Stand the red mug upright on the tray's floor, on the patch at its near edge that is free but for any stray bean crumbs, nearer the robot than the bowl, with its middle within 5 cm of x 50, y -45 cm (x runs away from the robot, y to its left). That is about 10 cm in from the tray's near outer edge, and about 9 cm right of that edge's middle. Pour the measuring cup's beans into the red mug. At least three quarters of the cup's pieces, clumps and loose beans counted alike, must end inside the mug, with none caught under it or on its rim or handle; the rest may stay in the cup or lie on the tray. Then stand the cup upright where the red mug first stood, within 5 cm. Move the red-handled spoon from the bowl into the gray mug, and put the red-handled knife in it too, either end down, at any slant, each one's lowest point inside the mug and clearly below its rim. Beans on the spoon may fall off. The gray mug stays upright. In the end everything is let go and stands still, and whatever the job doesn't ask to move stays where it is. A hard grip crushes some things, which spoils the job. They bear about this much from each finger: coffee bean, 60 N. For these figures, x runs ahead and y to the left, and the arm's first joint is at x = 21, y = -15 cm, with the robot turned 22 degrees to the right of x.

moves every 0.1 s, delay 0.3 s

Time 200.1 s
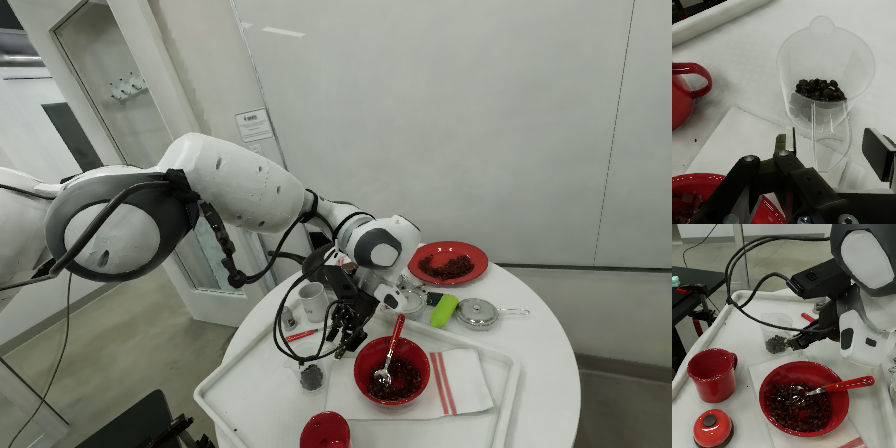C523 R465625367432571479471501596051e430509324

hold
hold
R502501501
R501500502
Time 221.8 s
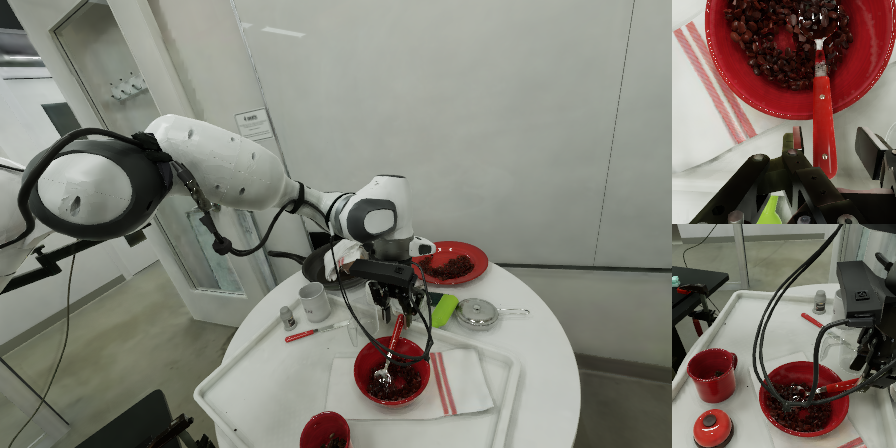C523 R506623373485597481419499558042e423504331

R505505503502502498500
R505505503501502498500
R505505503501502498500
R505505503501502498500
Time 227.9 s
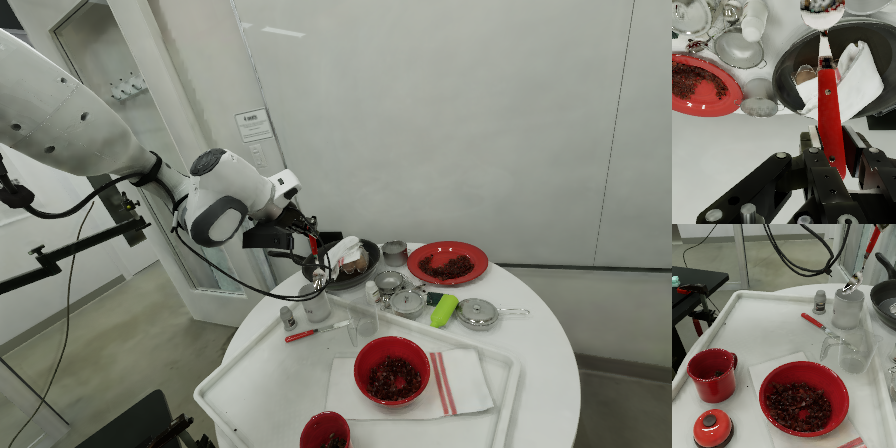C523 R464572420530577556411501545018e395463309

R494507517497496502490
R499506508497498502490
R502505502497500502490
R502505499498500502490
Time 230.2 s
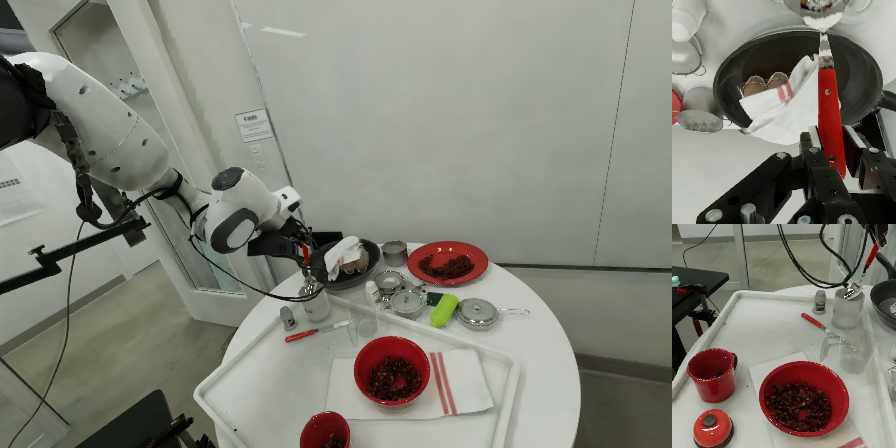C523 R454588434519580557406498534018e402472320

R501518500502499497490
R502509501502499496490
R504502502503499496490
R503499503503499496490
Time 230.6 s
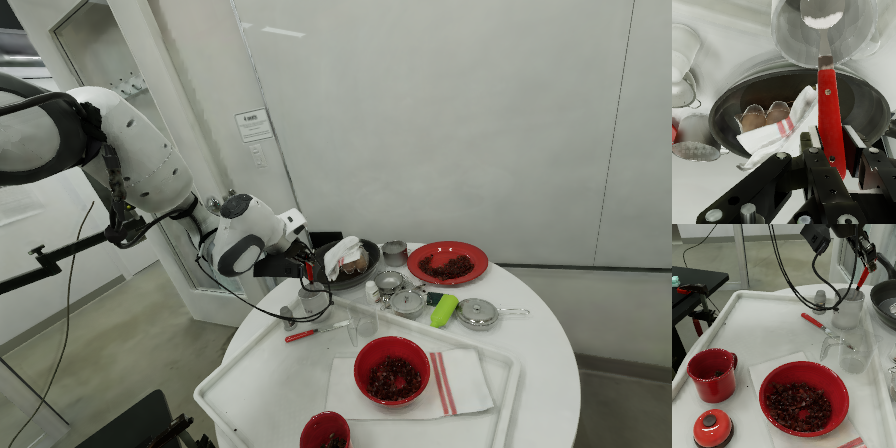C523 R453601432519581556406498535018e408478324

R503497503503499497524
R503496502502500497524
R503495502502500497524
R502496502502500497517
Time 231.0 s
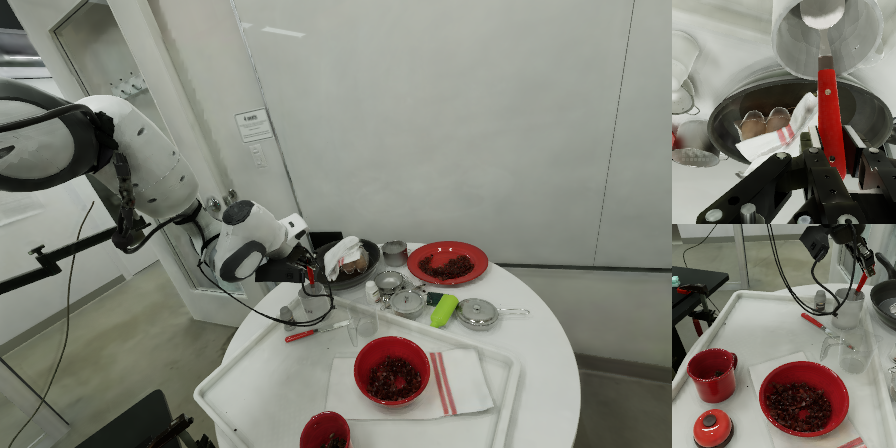C523 R453604431519581556406498534018e409480325

R501497501502499497508
hold
hold
R499501498
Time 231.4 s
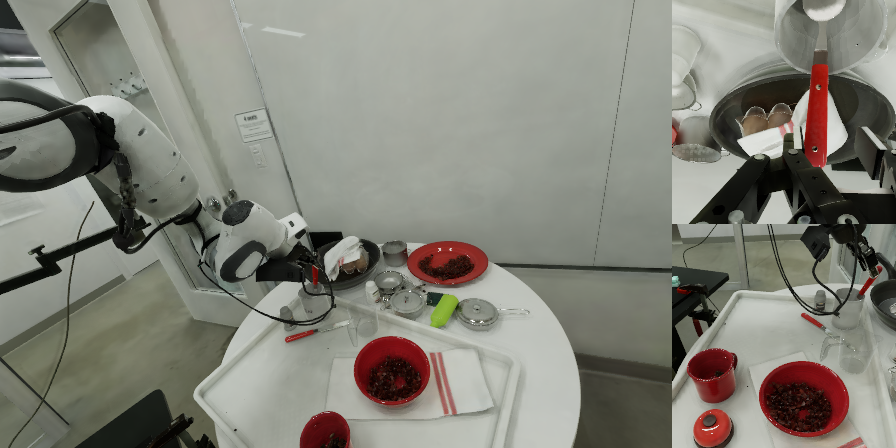C523 R454603432520580557406499535041e410480325

R499501497
R499500497
R499500498
hold
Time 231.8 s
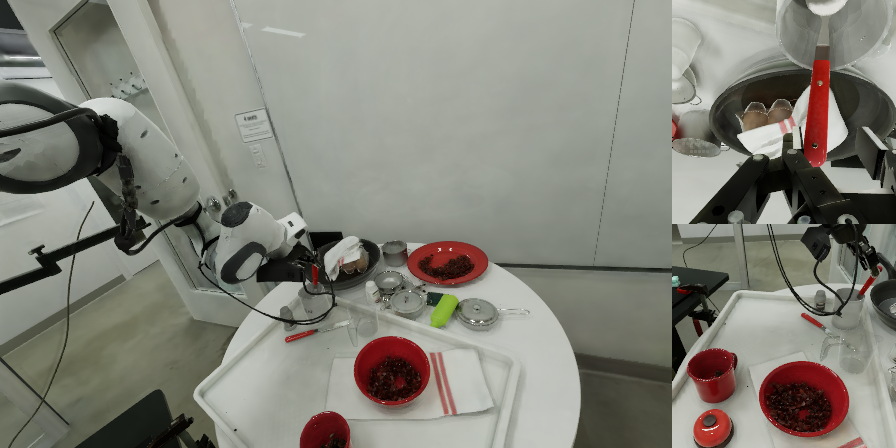C523 R454603433521579558406500534042e410481326

hold
hold
hold
R498493497
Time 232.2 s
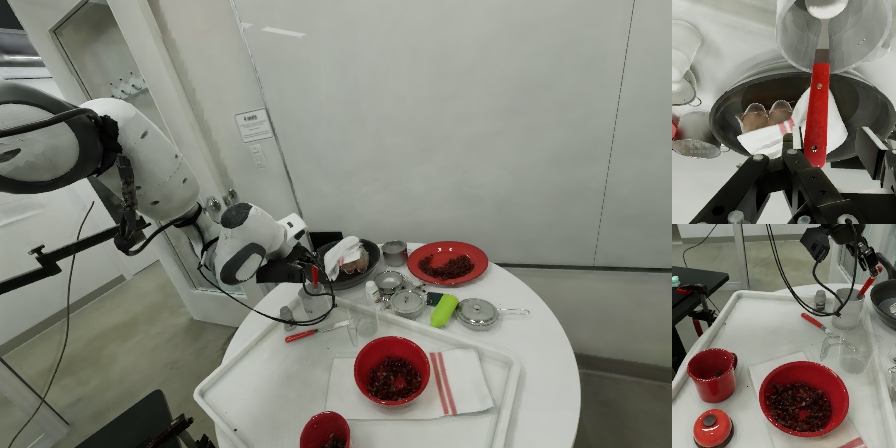C523 R454603432521579558406501534042e410481325

R497487495
R495475488499499500500
R493465481498497499500
R489466473493489494500
R485472467488482490500
R483492463481471483494
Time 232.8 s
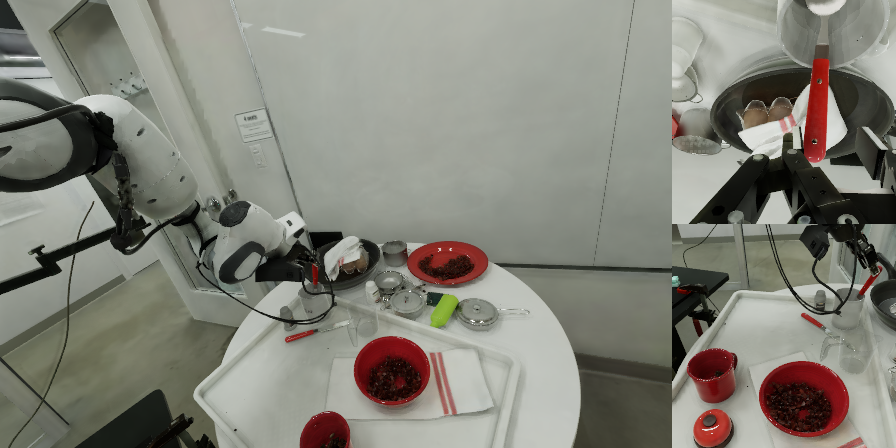C523 R454600431521578559406501534042e409479324

R482508462476463478494
R483521462473456475494
R483527465472453474500
R484528467472450476500
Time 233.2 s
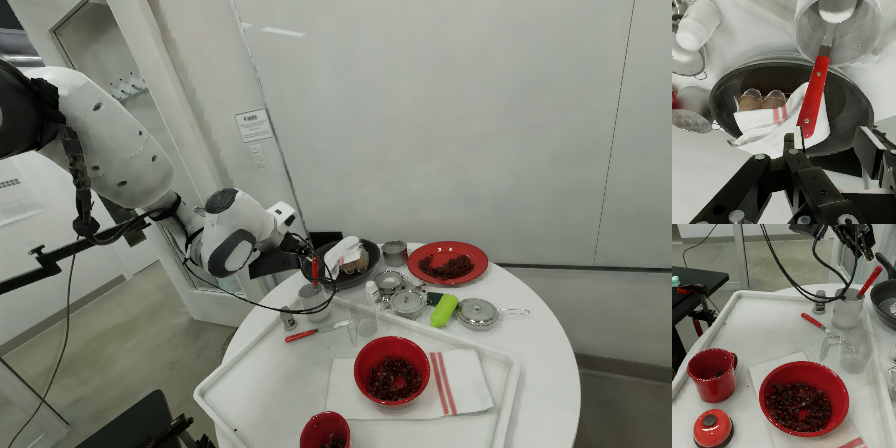C523 R451594425520581555402515513038e404472319

R485528468472449477500
R487526468472448479500
R489526468472447480500
R490526469472446482500
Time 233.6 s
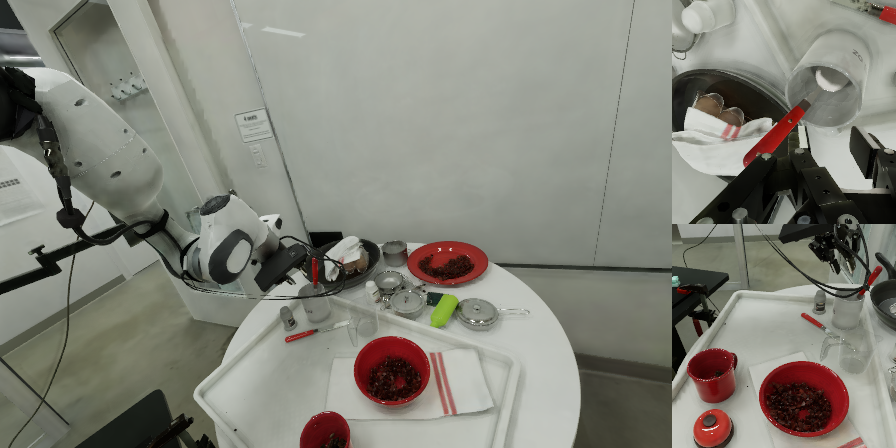C523 R445604415518589542416536460034e398470321

R491528470473446484500
R492527473474449487500
R494526476476453489500
R498521483481464491500
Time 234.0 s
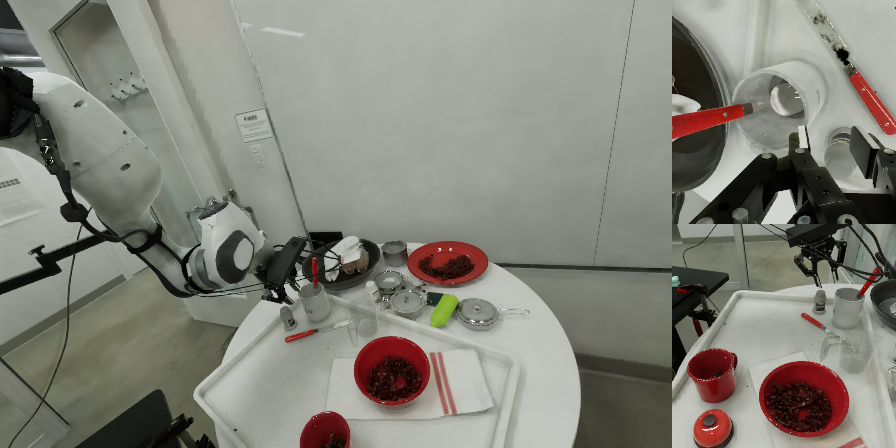C523 R440612406517595527460532414034e396470323

R501515490486474493500
R504509497491485495500
R506504501494493496500
R508501503496497497500
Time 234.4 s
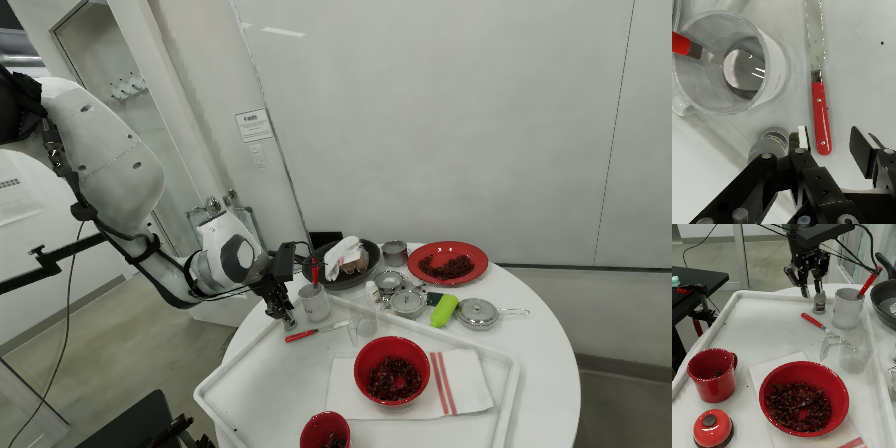C523 R436620398517597514506514401034e397471324

R508500504497499498500
R509500503497500498500
R508501503498501498500
R506501503
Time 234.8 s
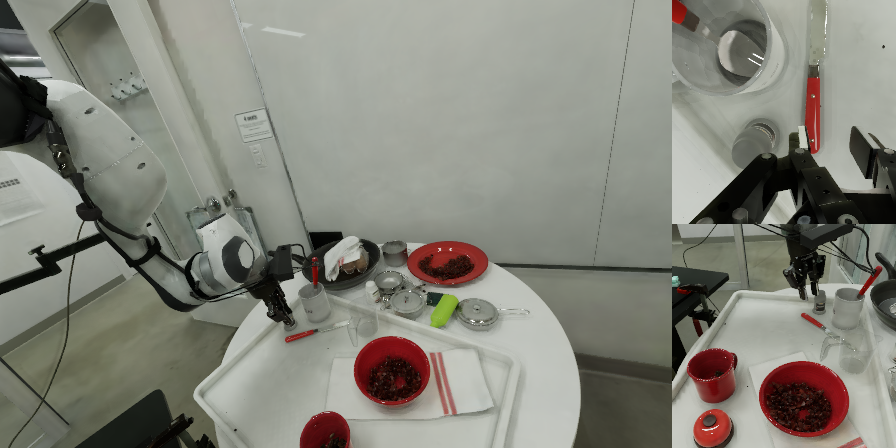C523 R435621397518598512517509402034e397472325

R504501503
R501501502
R500501501
hold
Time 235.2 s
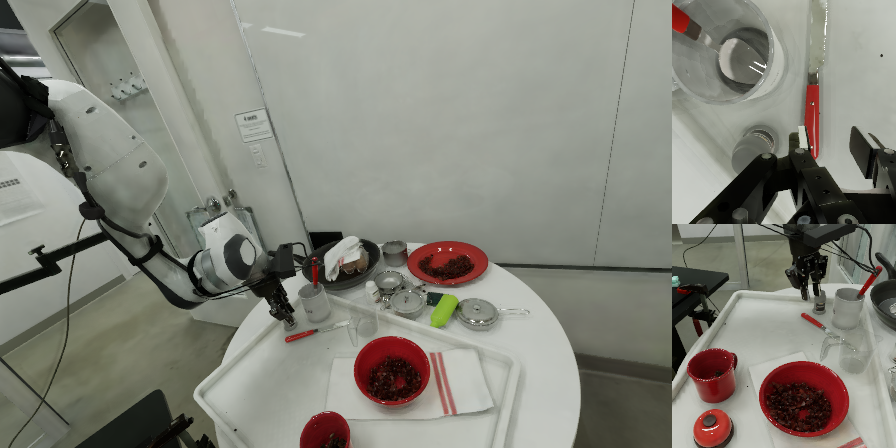C523 R437621398519598511518507402034e397472325

hold
hold
hold
hold
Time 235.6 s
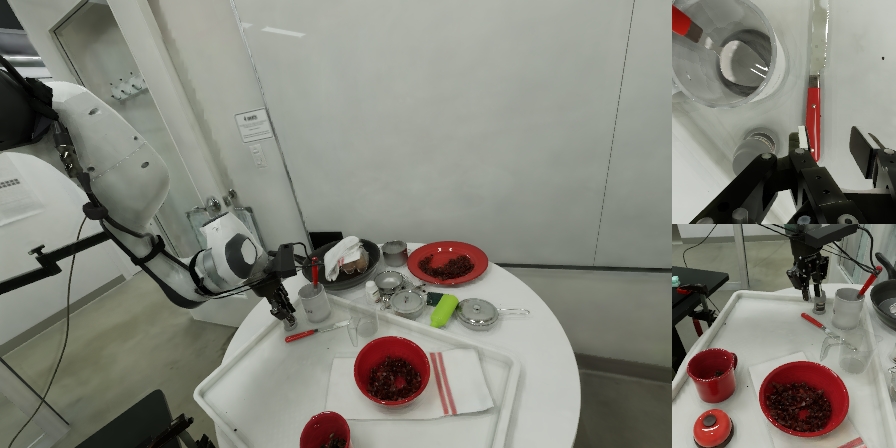C523 R437622398520598510518507402034e397472326

R501504500
R502510501
R505522503
R507533506
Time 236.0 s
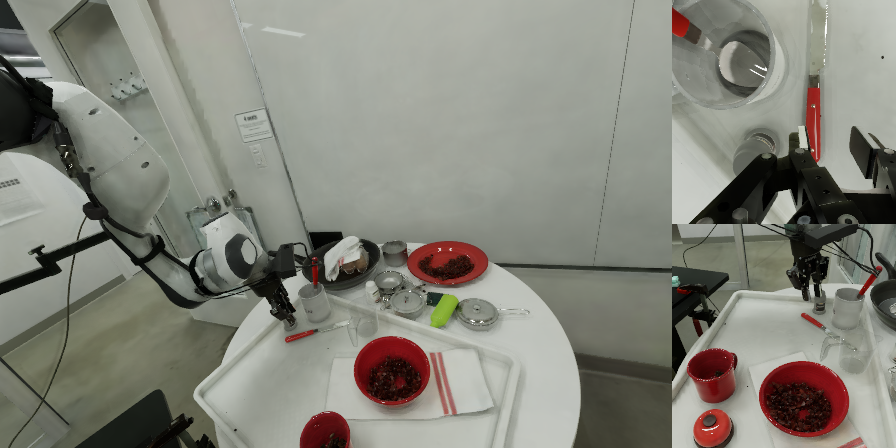C523 R437622398520598510517507402034e397473326

R508541509
R508544511
R507541511502498501500
R507536511503498501500
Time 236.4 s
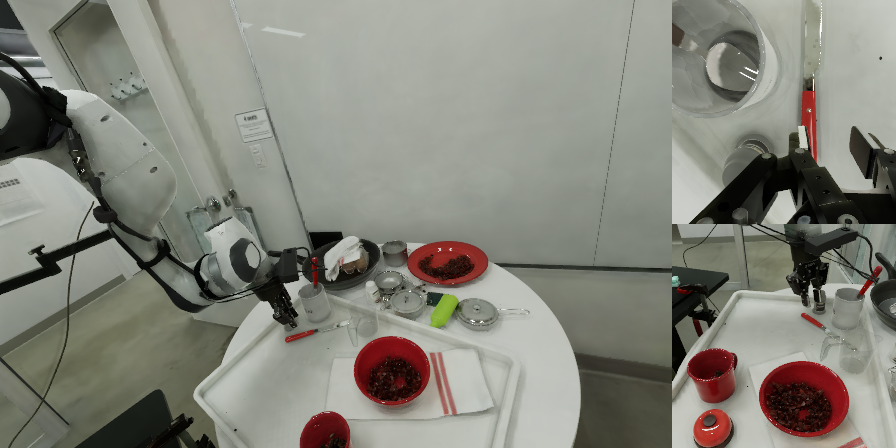C523 R438626397520598508515505401034e398475329

R506525511503498500500
R505517510503498500500
R502509509503498500500
R500504508503498500500
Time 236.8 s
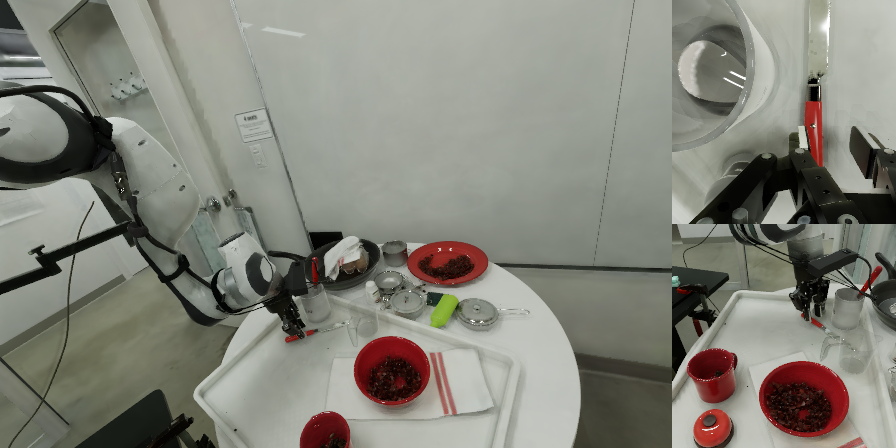C523 R440638398519598507516504401034e401483336

R500501506503499500500
R500500505503499500500
R499500504503499501500
R499500504503498501500
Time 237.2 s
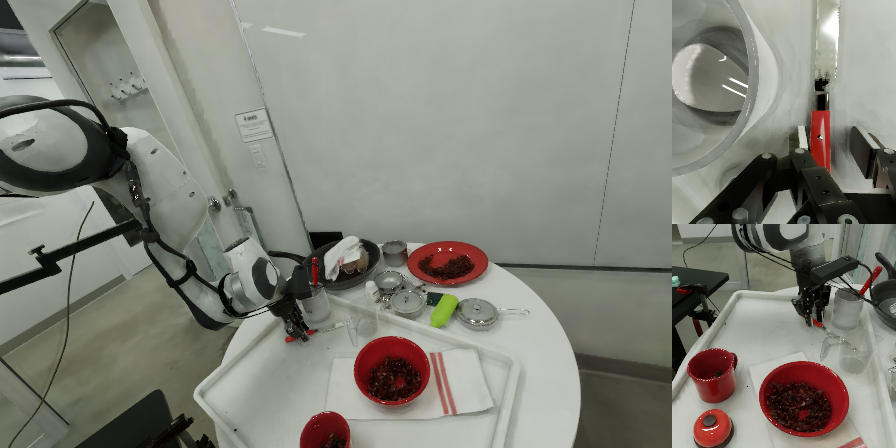C523 R441641399520598507516504401034e402487338

R499501503
hold
hold
hold
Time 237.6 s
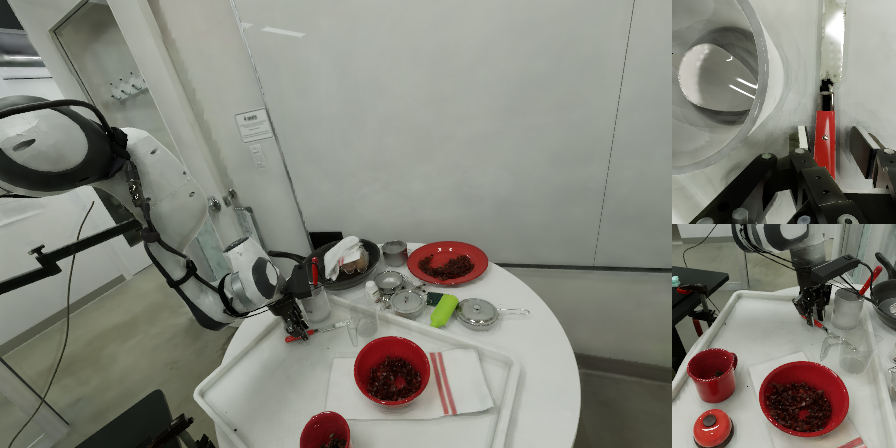C523 R441641400520598509517505402034e402487339

hold
hold
hold
hold
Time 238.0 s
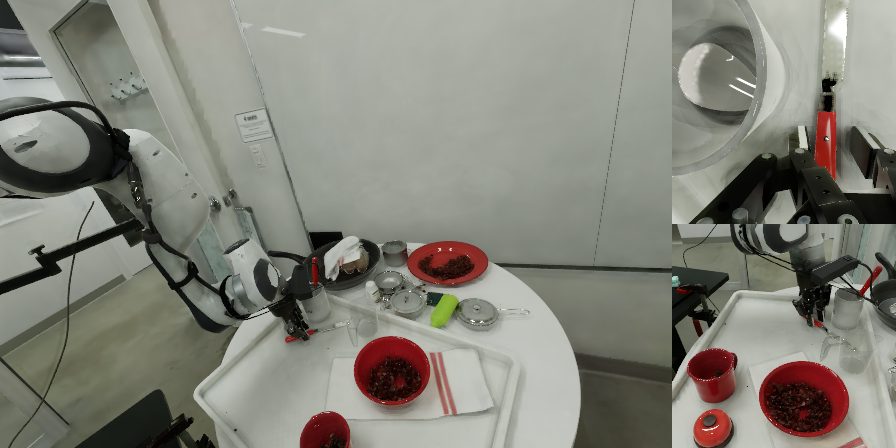C523 R441641400519598510517507402034e402487339

R499499500500500500466
R500499500500500500466
R500499500500500500468
R500499500500500500477
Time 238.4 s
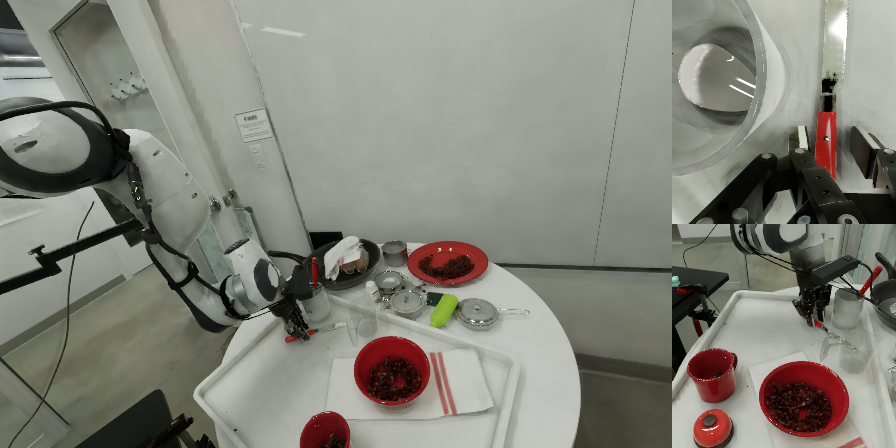C523 R441641400519598510518507402033e402487338

R500499499500500500485
R500499499500500500486
R500499499500500500486
hold
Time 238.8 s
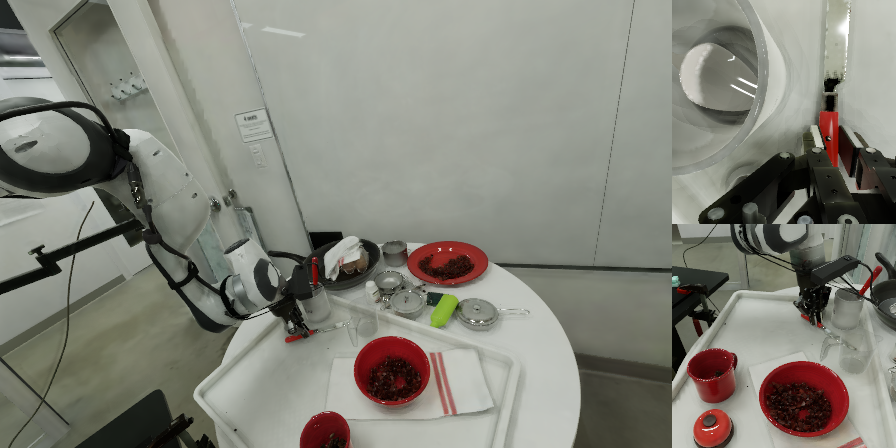C523 R441641400519598510518507402014e402487338

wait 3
R499497499
R499495499
R497487498
R496479497
R493466495499501501490
R490456492498501502490
R486445489497501505490
R482437488496502507490
R478431489495503512490
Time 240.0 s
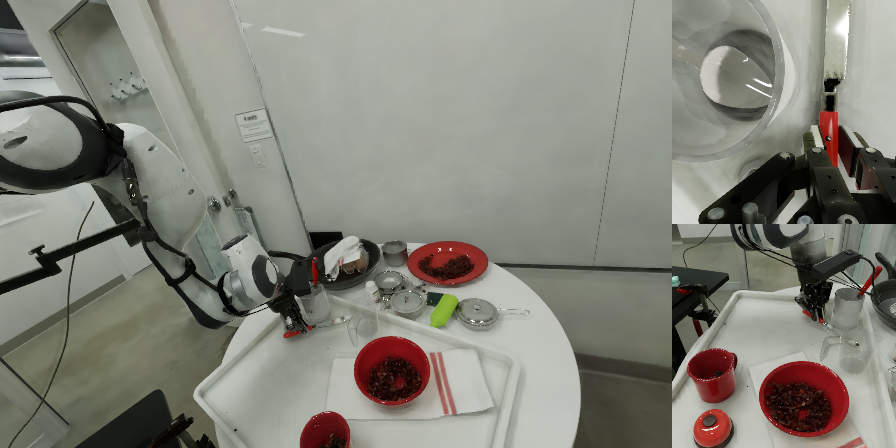C523 R440637402518597512517509402014e403484335

R476428490495505515490
R478431497496509520490
R482436504497512524490
R489444516500518530490
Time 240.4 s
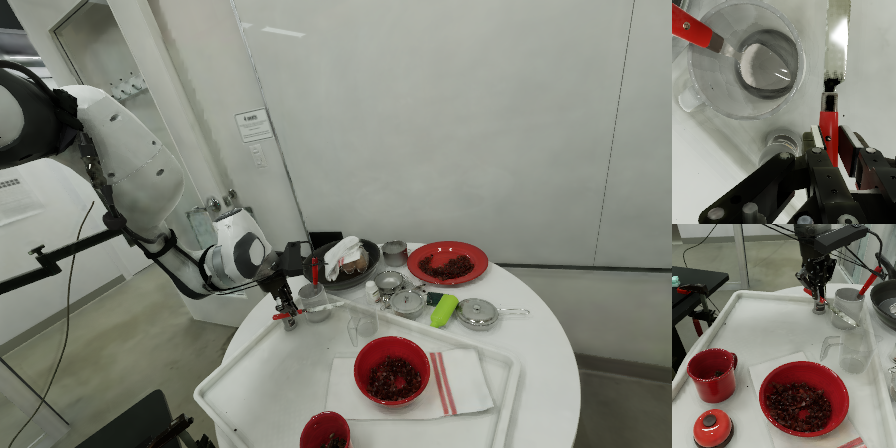C523 R437620404511599512512511401014e403474324

R495449529502522534490
R499453539504525537490
R501456546506526539490
R501462547509527540490
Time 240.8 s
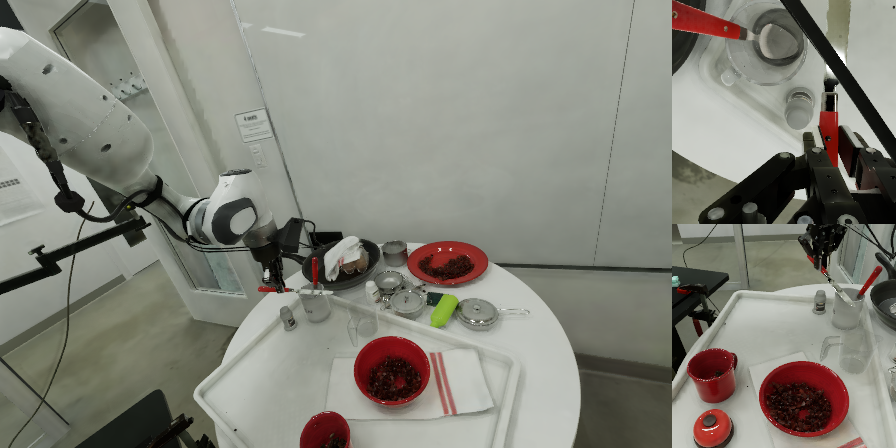C523 R434600407490599512493511401014e401467313

R501466546512529540490
R502473539515530539490
R502477533517531537490
R501482525518528533490
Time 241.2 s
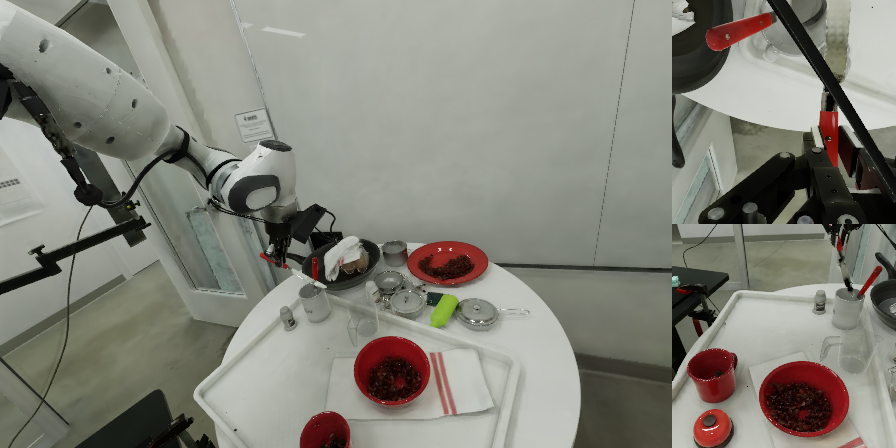C523 R437586417464590526461511409014e407469310

R502485521518526528490
R500491516515520520490
R497496511511515514490
R493499509507508508490
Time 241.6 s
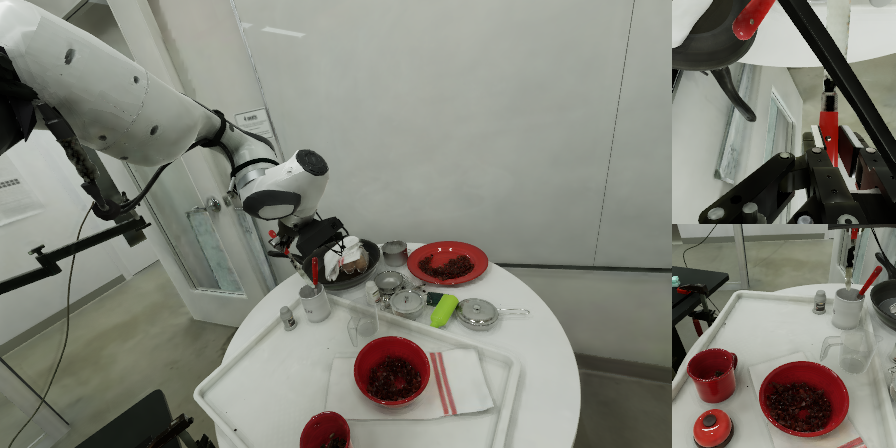C523 R440579425450568554431506428014e416474305

R492499507504504504490
R491499506503501502490
R492499505
R492500504
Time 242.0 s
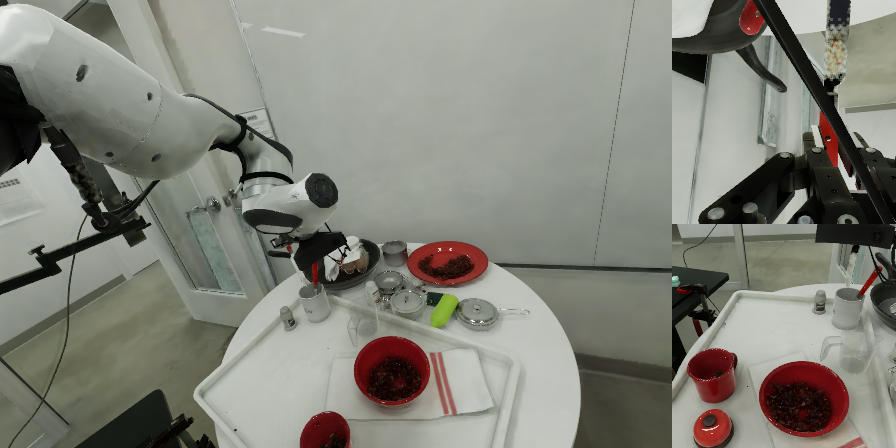C523 R442577427451555568420502440014e420476300

R493500504
R494501503
R496501502
R498501502
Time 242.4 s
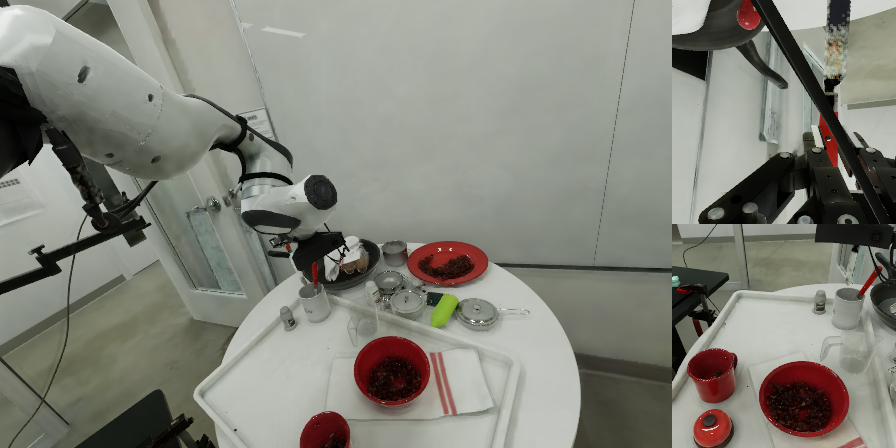C523 R441577428451554568419501441014e420476300

hold
hold
hold
hold
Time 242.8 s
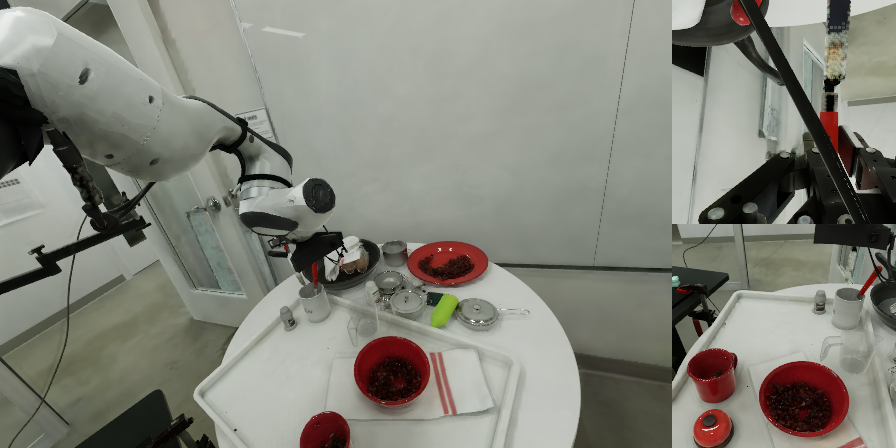C523 R440577428451553569419502441014e420476300

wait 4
R501505500
R501509500
R501521499
R501532498
R502542496
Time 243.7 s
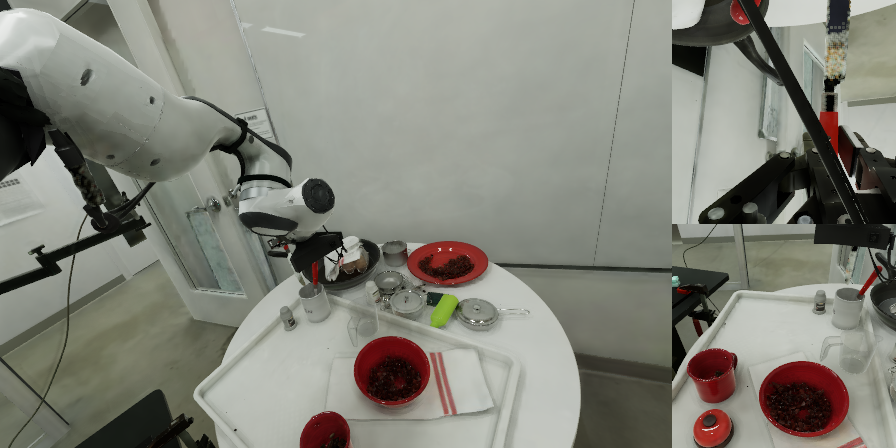C523 R440577428451553569419502441014e420477301

R503548496
R504547496
R505544497
R506535499
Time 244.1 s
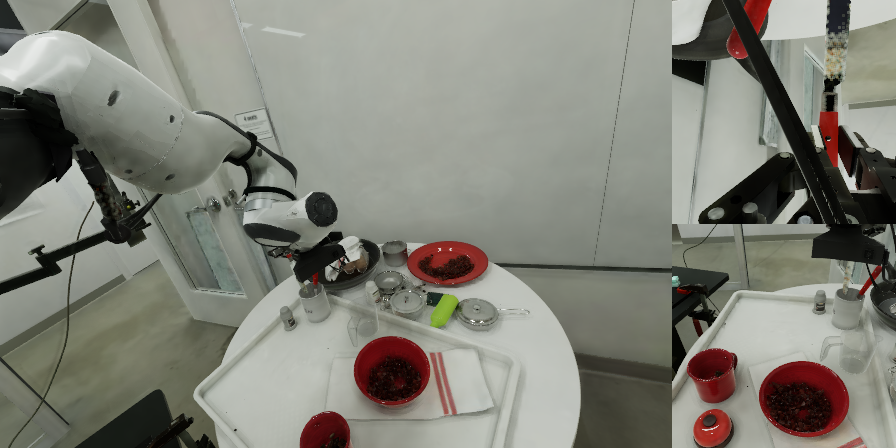C523 R440586427451553569419502441014e423480302

R506527500
R505517501
R504511502
R503506502
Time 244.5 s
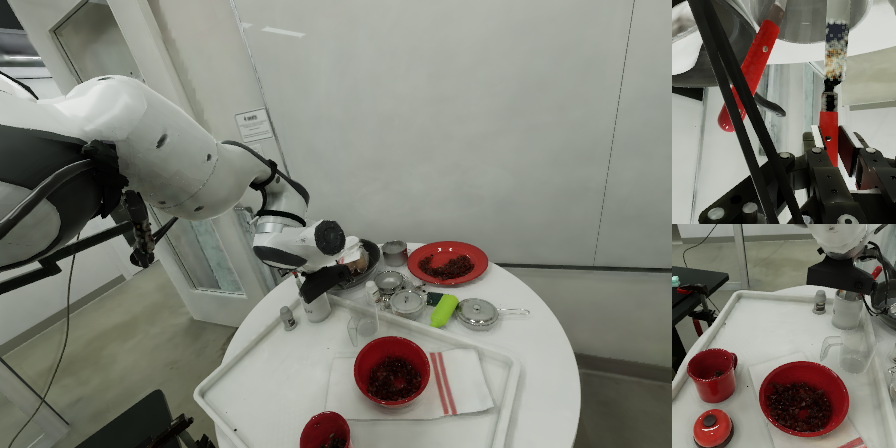C523 R441599426451552570419501442014e429488303

R502505501
R502503500499498498524
R502502500499498498524
R502501500499498498523
